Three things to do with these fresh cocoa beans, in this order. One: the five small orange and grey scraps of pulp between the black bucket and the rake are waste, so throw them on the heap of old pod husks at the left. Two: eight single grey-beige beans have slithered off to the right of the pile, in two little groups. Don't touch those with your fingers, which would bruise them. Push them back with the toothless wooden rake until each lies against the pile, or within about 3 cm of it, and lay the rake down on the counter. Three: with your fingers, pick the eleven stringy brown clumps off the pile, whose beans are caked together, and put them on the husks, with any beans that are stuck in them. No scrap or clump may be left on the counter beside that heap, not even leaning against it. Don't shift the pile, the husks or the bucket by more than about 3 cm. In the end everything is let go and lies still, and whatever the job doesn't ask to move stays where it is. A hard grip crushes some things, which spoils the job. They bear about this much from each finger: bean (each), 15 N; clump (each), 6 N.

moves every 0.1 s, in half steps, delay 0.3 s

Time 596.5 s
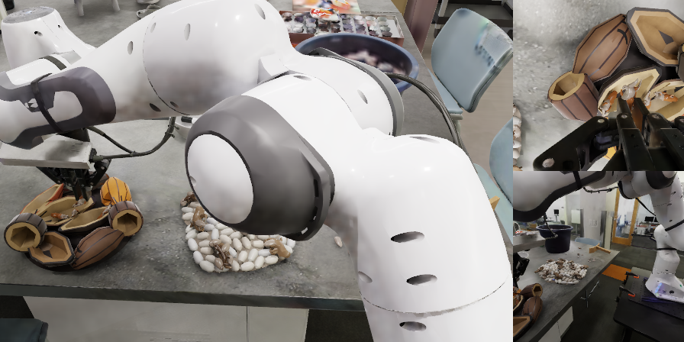C540 R416650404498600500400498503011e508558328

R490550513
R496524514
R498502513
R499486511504500497520
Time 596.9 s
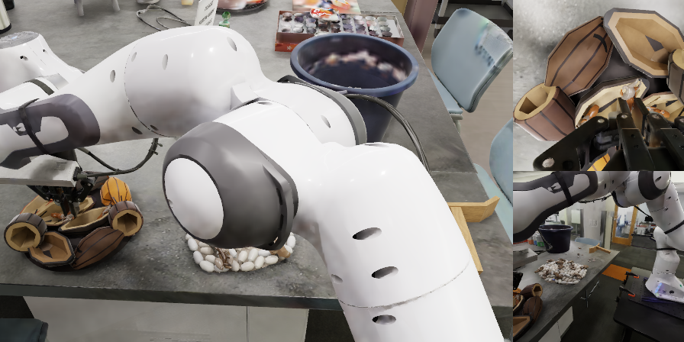C540 R410661403499600498400499504011e503566331

R501482512504500497520
R502484510504500497520
R504488506502500496511
R506494501
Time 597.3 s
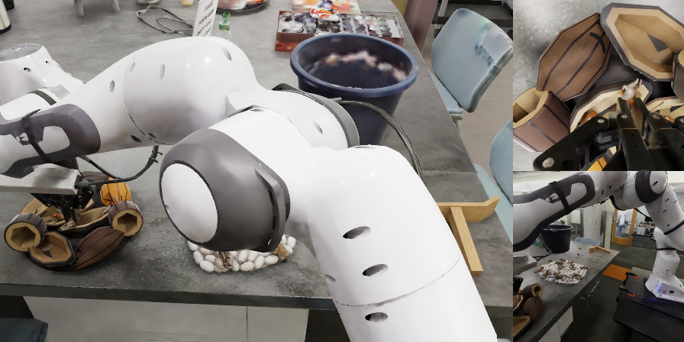C540 R409664404498600498400498504016e502568332

R505496498
R505498498
R505500498
hold
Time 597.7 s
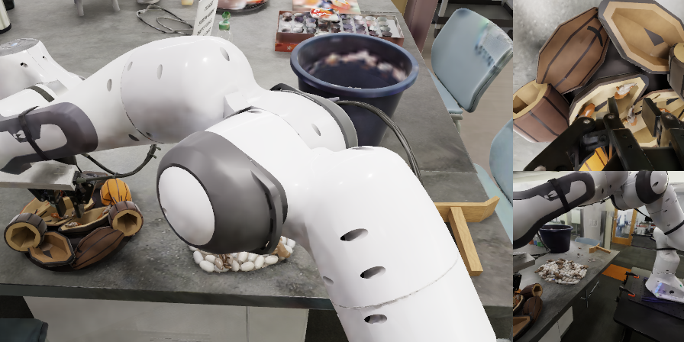C540 R409662405499600500400499504032e501568332

hold
hold
hold
hold
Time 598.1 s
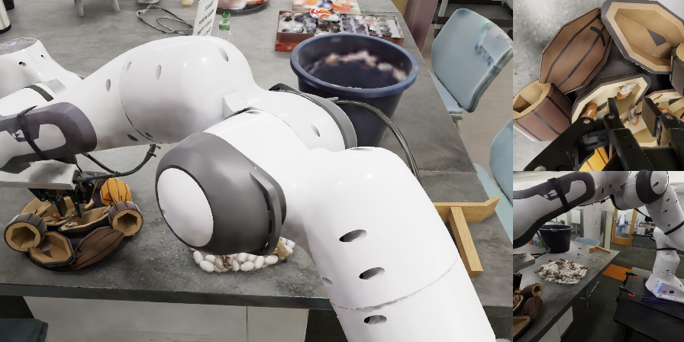C540 R409662405500600499400500504032e501568332

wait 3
R501482498
R501464498
R515428501
R530398503
R573404510502498501500
R609422516
R659458520501494503500
R690486519501494503500
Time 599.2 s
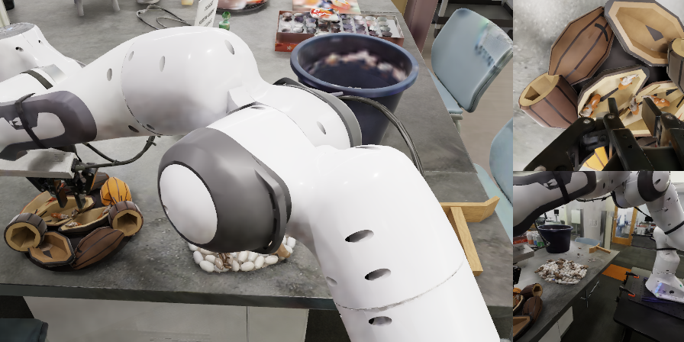C540 R411655406501600500400501505032e503565331

R704502517500492504500
R709508513502492505500
R706506509505492504500
R702502507505494504500
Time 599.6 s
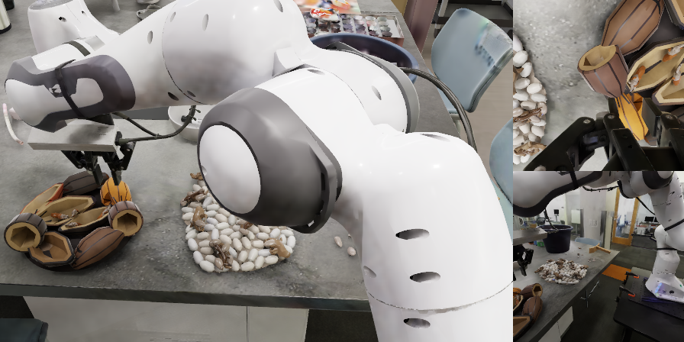C540 R432648414502600502400502504032e513555328

R699500506505494504500
R695498508506492507500
R693498514507492508500
R692498516507492508500
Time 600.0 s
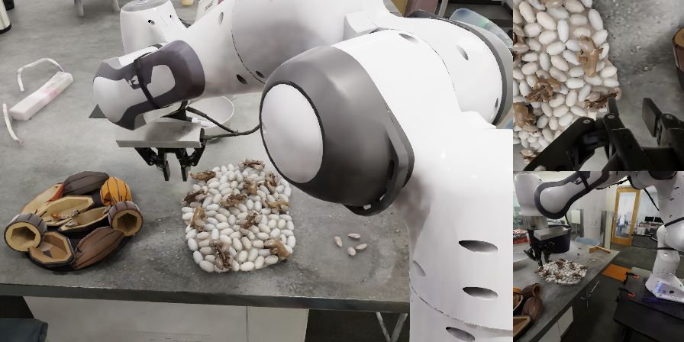C540 R463650420503600503400503503032e526545324

R688498518507492508500
R685498521508492506500
R680500527508492506500
R678500531508492506500
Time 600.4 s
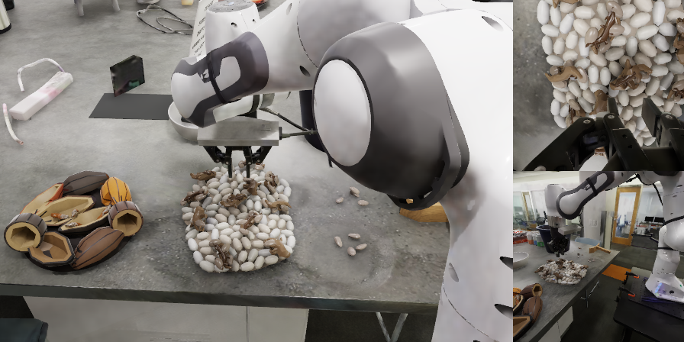C540 R494651424502600504400502501032e536540319

R677500537510492507500
R676500544511492505500
R676500550511492505500
R674502558509492504500
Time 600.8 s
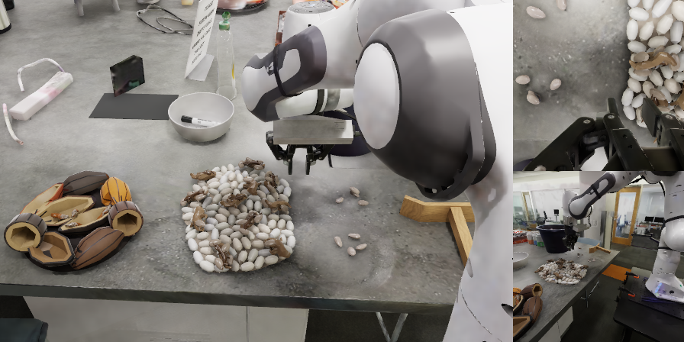C540 R525652429502600506400502500032e543538318

R669506573508492506500
R668510589506494505500
R662512606506494505500
R657516617507492503500
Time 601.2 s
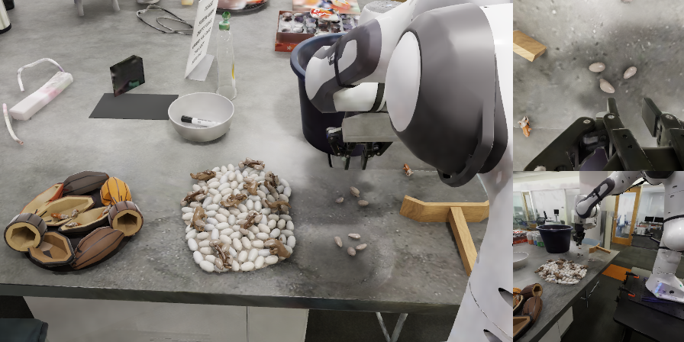C540 R554652434501600509400501498032e550539320

R629522612505492504500
R603528604505492504500
R559548590505494504500
R529564580503494504500
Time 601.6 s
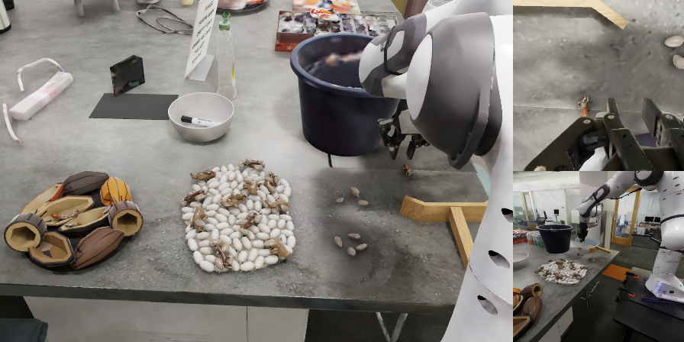C540 R580653445501599512400501497032e557545328

R503566563502494505500
R492558554502494505500
R491536542505494504500
R493514534505496504500
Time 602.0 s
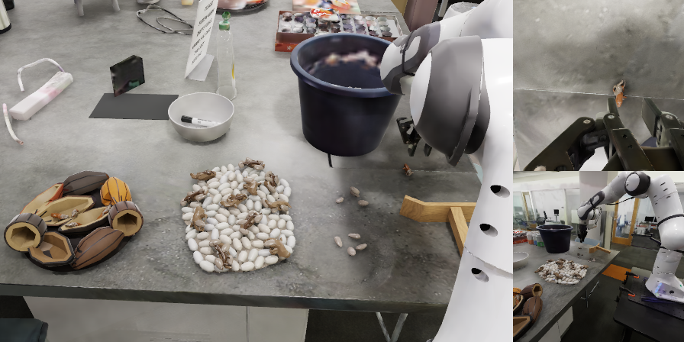C540 R591660455501599512400501496032e562554337

R495500529507496503500
R495494524507496503500
R494496522505496503500
R495498520505496503500
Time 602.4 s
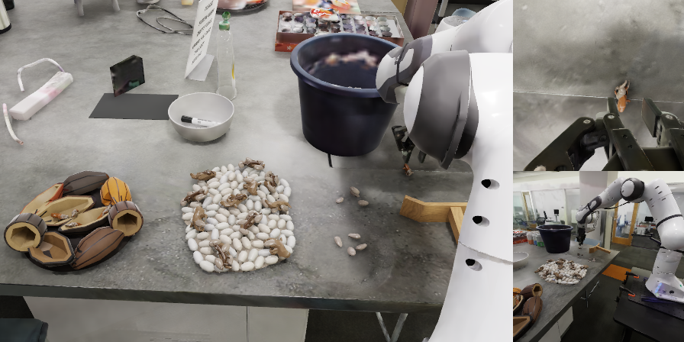C540 R591667458500599511400501496032e563559342

R496500518505496503500
R496502514
R498502508
R500502504
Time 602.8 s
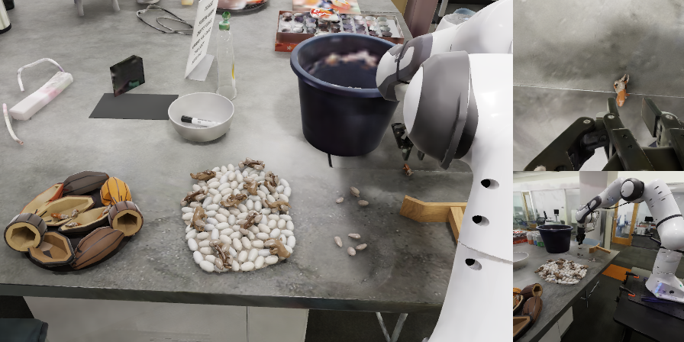C540 R591666459500599512400500495032e563559342

hold
hold
hold
hold
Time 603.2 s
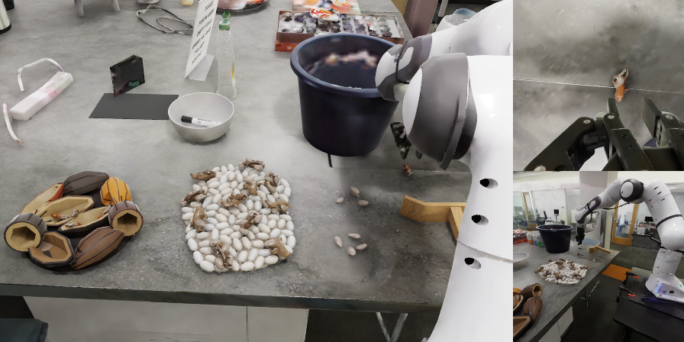C540 R590666461499599514400500494032e563560343

R501512498
R502524501
R501540503
R501552503
R500550504
R502542505
R502530505
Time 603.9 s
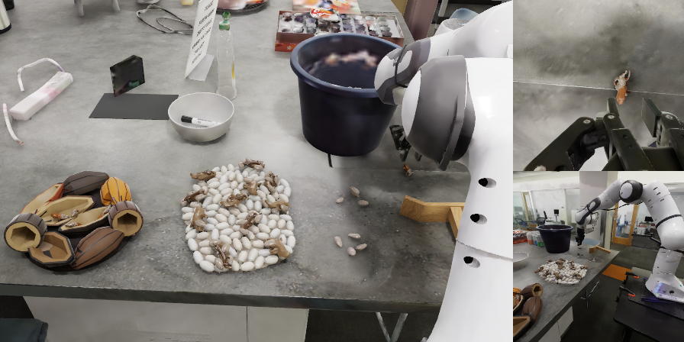C540 R590669461499599514400500494032e563561344

R502522505
R500512504
R501506503
hold
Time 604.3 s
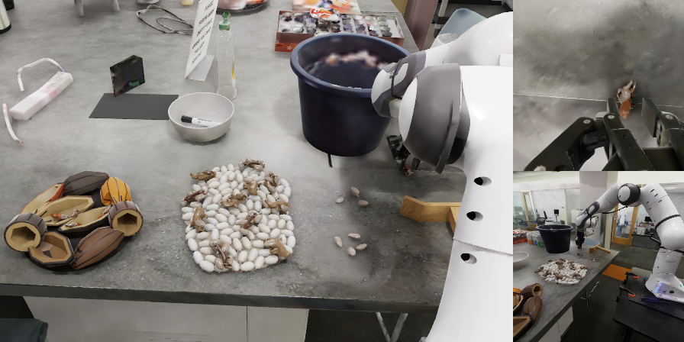C540 R590676461499599513400500494032e564564346

hold
R502500501499500502487
R500500500499500502487
R500502500499500502489
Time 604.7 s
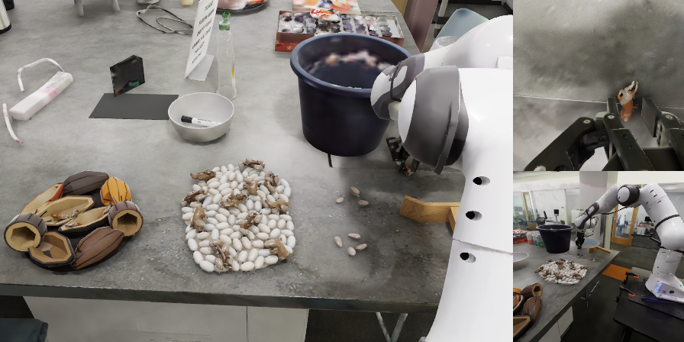C540 R590677462499599514400500494032e564565346

hold
hold
hold
hold
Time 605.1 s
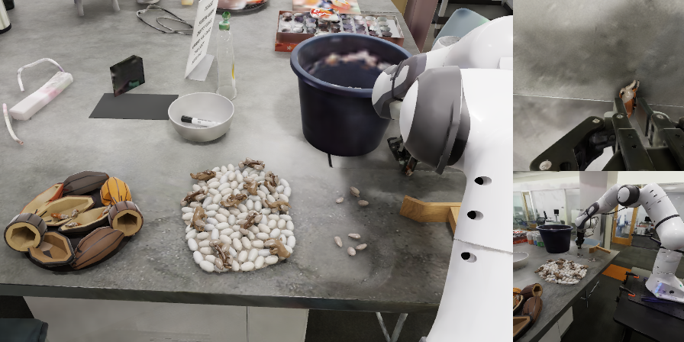C540 R591677462498599514400499494018e564565346

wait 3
R499500497498500499481
R499500497498500499481
R499500497498500499484
R499500497500500500487
R499500497501500498487
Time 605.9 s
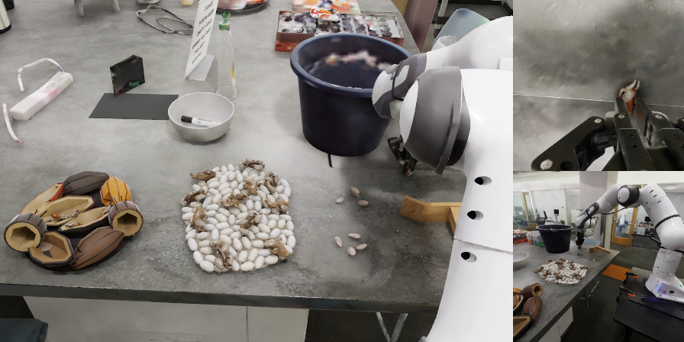C540 R591677462498599514400499494014e565566346

R498500499501502498487
R499500497
R501500498
hold
R498500499
R499500497
R499500497
R501500498
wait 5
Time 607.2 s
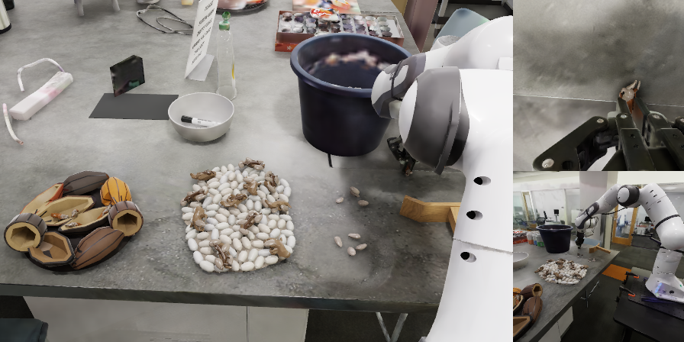C540 R590677462498599514400499494012e564566347

hold
hold
hold
R506484492
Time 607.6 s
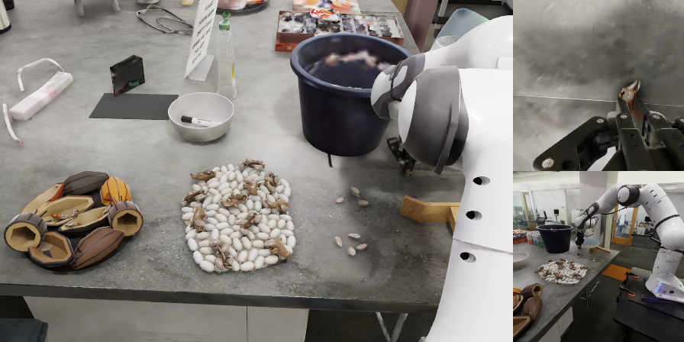C540 R590677462499599514400499495012e564565346

R510468487
R516426475
R522384464
R499366451
R474366437
R422398426496496503490
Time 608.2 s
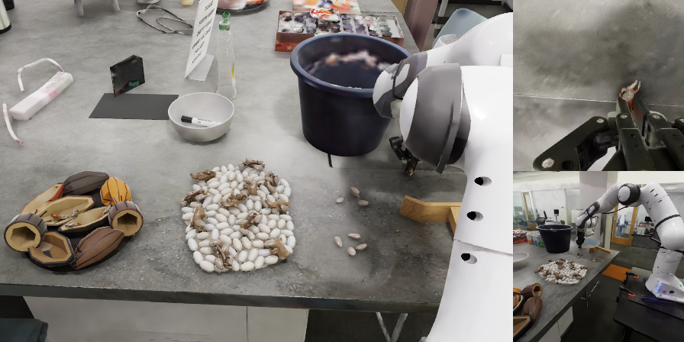C540 R592674461499599514400500496012e564563345

R378430416496496505490
R338458417496496505490
R318472421
R313476432
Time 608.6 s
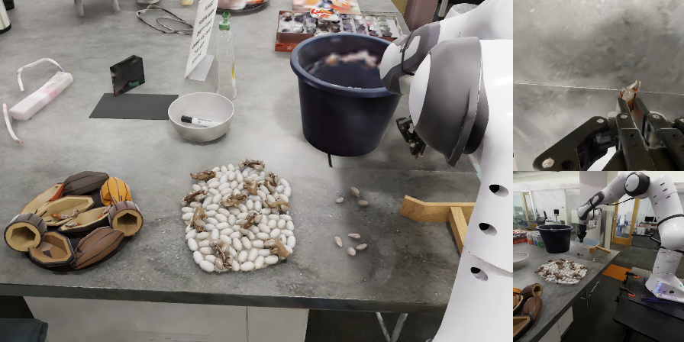C540 R588658454499599515400500496012e561552336

R316476440502500501490
R321474448504500502490
R325472455503500504490
R326470460
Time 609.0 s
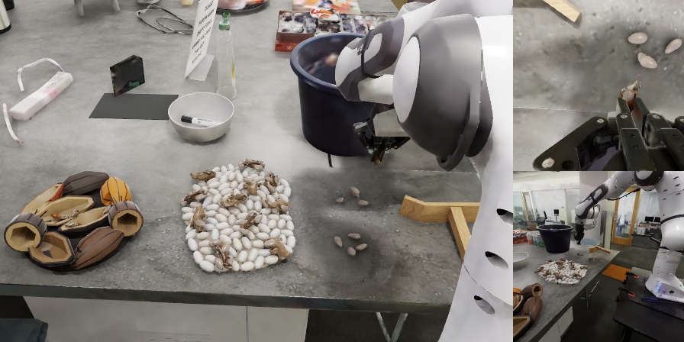C540 R560656444497599511400497494012e553544327

R326470466503500504490
R323470472
R321472475505500504490
R322472480
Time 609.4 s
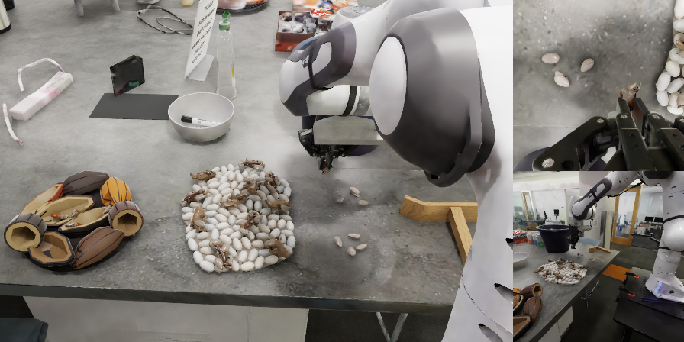C540 R532655435495599511400496494012e546540321

R322474482
R321474486503500504490
R316472491
R313474498502500505490
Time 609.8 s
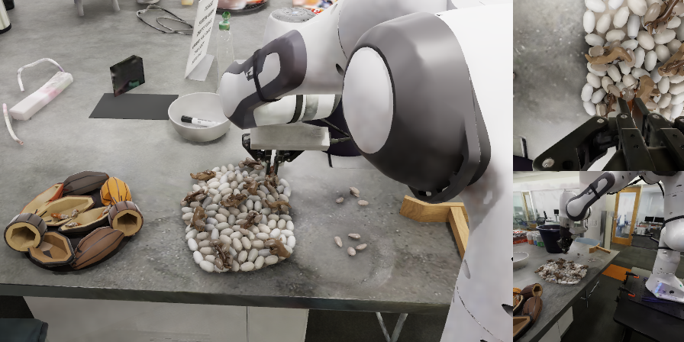C540 R503653429493599511400494494012e540539318

R311478501
R310484503498500504490
R308486504
R305486505498502504490
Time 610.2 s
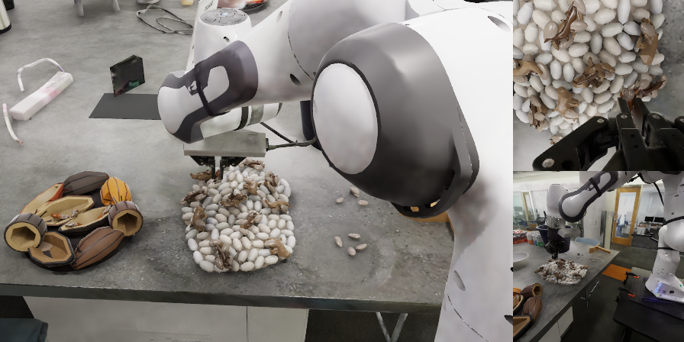C540 R476651422492599513401492493012e533539318

R302486506497502505490
R301486505
R301488505
R312492508496502503490
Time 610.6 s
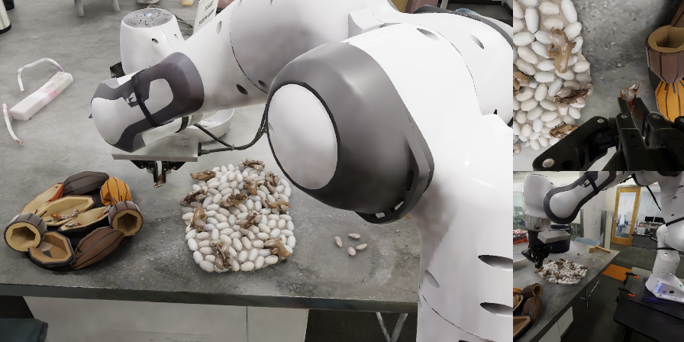C540 R448649417490599513401491493012e525544321

R324496512
R361510518
R394522523496502503490
R427550528
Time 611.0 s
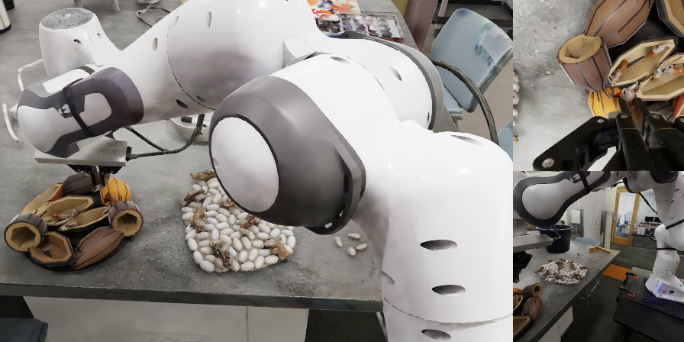C540 R420648413488599513401489492012e513552325

R449570529
R467566528
R476554528
R480528528
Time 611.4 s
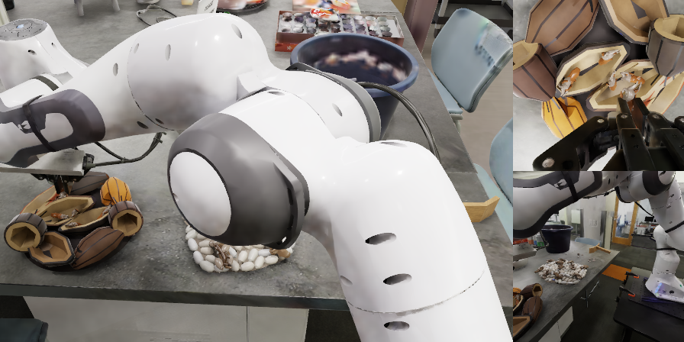C540 R405653411487599511401488492012e504562329

R484506528
R485492526503502504521
R486486524503502504521
R489486523503502504520
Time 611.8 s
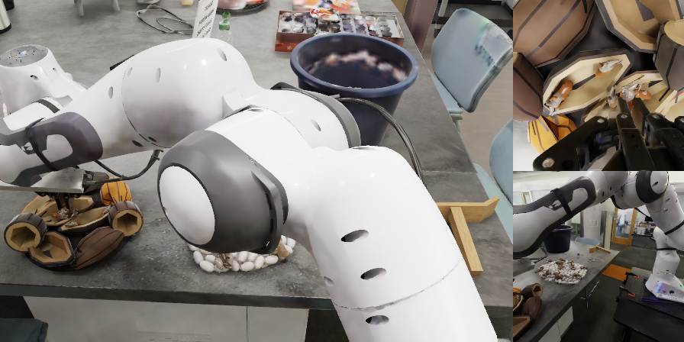C540 R403663411488599510401489493012e501568332

R491490520502502501511
R493496514
R496500509
hold
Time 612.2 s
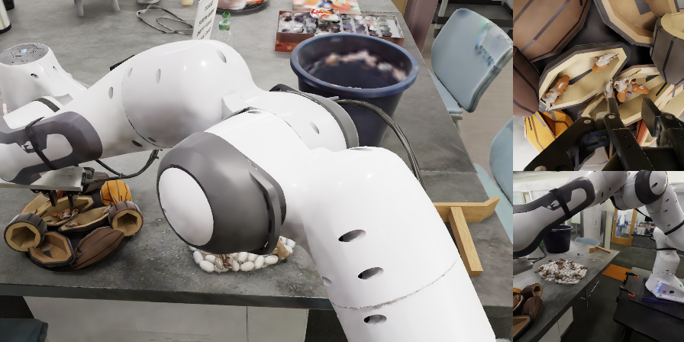C540 R402662413487599511401488493032e501569332

hold
R504498497
R504496497
R504496497
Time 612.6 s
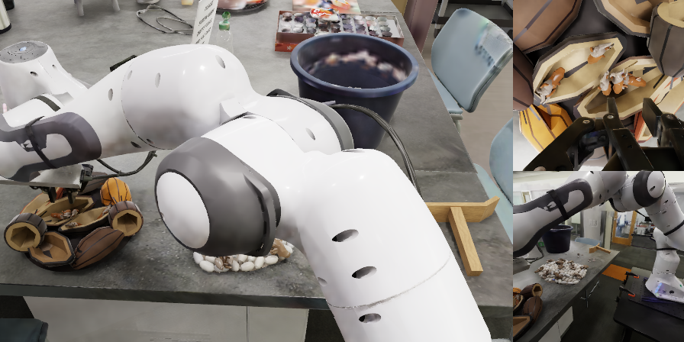C540 R401662415487598512401487493032e500571333

R504498497
R504498497
R504498497
R504498497
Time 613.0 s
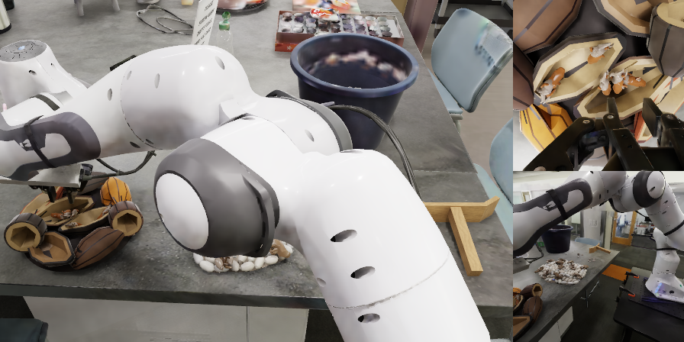C540 R401662415487599511401488494032e500571333

R504498497
R504498497
R504498497
R504498497
R504498497
R504498497
R504498497
R504498497
R504498497
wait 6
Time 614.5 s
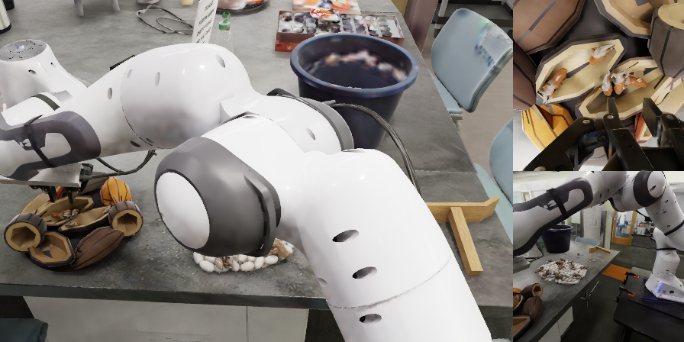C540 R401662415488599511401488493032e500570333

R497484501
R497466501
R513432500
R529404500
R572410498
R611428495496500500500
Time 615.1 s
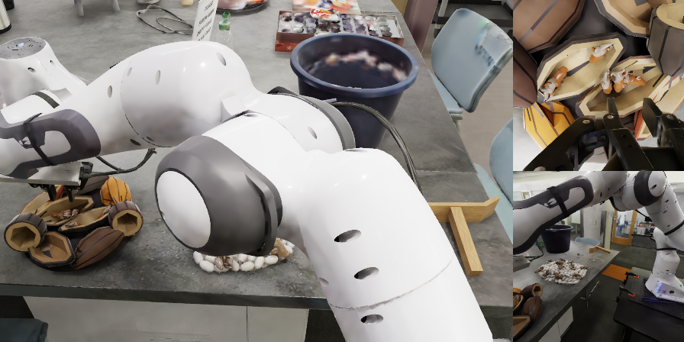C540 R402660415488599512401488493032e501569332

R655464490492498498500
R683488483489496499500
R695500480490496502500
R698502474494494504500
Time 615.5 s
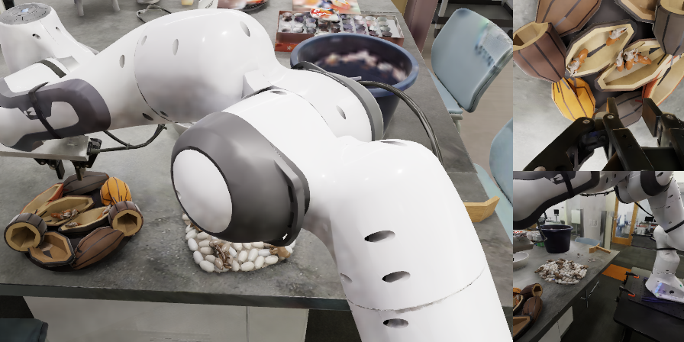C540 R411647417489599514401490496032e507560329

R695500471494494504500
R689496470496494505500
R685494473498494504515
R683492478498494504515
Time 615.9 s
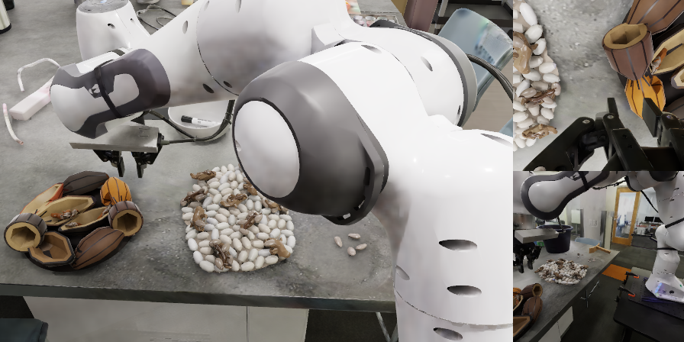C540 R442647418493599509400493498032e521547324

R680492484498494504513
R679492487500494504500
R676490493500494504500
R674490496502492505500
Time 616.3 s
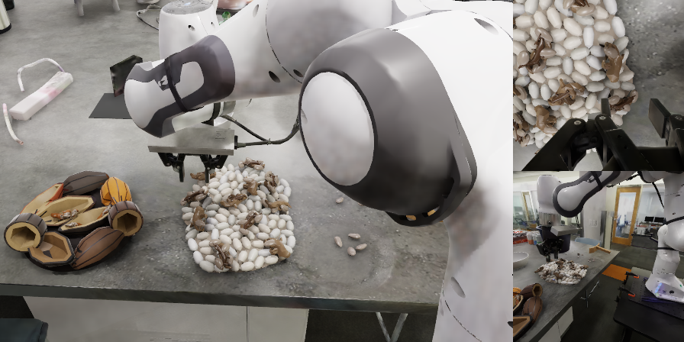C540 R473648415495600506400495499046e533538315

R673490500502492505500
R671490503502492505500
R672490506502494505500
R670490510502494505500
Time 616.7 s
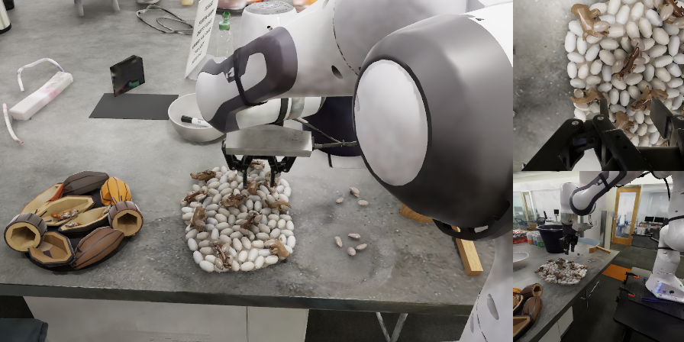C540 R504648413497600504400497500048e541534307

R669490512502494505500
R671490512501492503500
R670490514501492503500
R672490515499492502500
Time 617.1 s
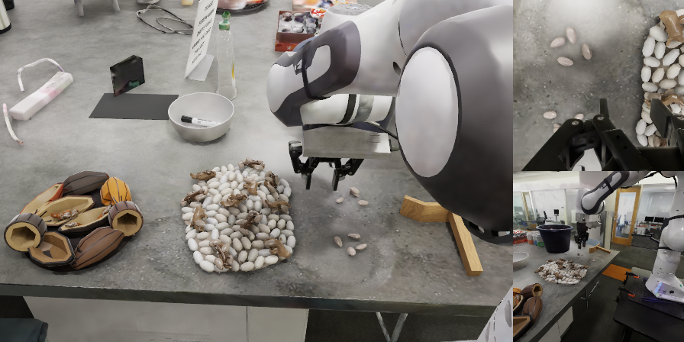C540 R534648412498600502400498500048e546532303

R676490517499492502500
R678490522499492502500
R676490530498492499500
R675494536498492499500
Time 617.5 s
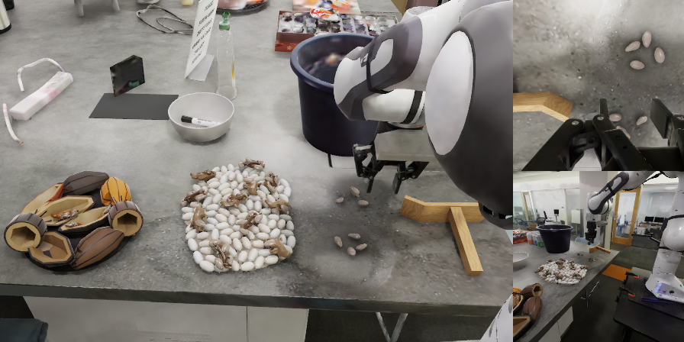C540 R563648410498600501400498501048e551532302

R646506542498492499500
R623514545498490499500
R582536546498490499500
R554552545499490502500
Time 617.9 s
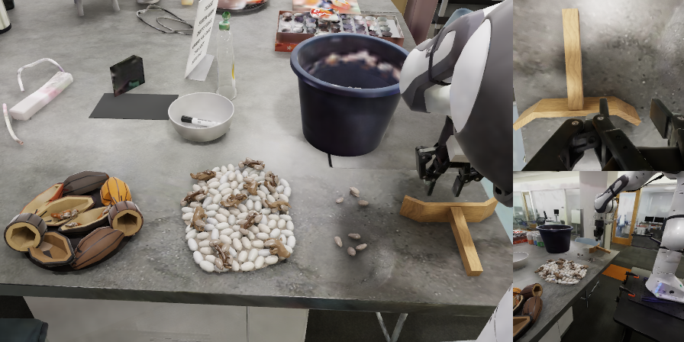C540 R590647408499600500400499502048e555532303

R529556547501490503500
R517554548504492502500
R510536549505492503500
R508520548506492501500
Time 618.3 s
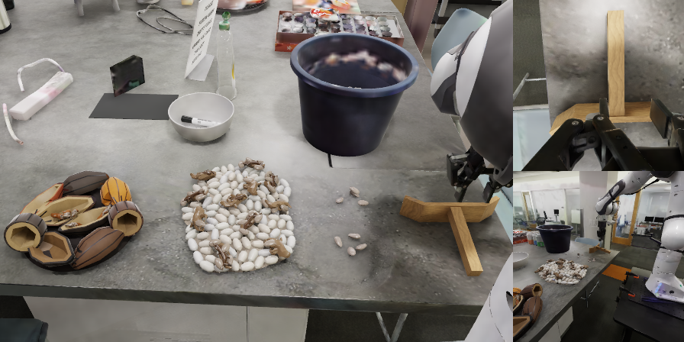C540 R603651407500600498400500502048e559535309

R509506546508492502500
R507500545508492502500
R507498545508492502500
R505500545506492501500
